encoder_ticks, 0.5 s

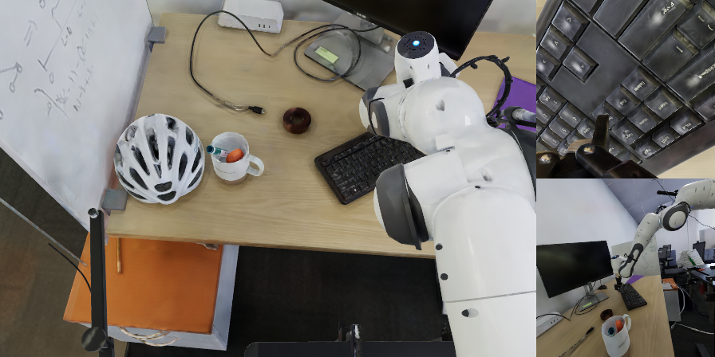R joints 7 80 -24 -62 4 149 23, 765 -161 27, 15 -34 -93, 41 87 -25, 87. Camera 101 256 965, 46 -1 -89, -2 -100 1
2132,2959,1777,1343,2093,3747,2314,87

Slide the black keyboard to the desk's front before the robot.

2122,2833,1806,1207,2095,3719,2256,88
